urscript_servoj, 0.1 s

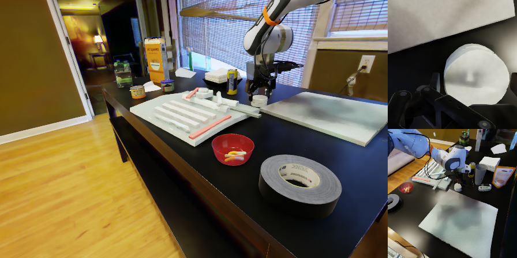R joints -15 61 -11 -72 13 133 -6, 685 -283 27, 0 0 -100, 39 92 0, 88. Camera 180 503 337, 71 -53 -46, -62 -78 -6
servoj([-0.2626, 1.0693, -0.1883, -1.2491, 0.2239, 2.3134, -0.0984])
rq_move(1)

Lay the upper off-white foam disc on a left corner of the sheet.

servoj([-0.2613, 1.0628, -0.1886, -1.2552, 0.2232, 2.3116, -0.0981])
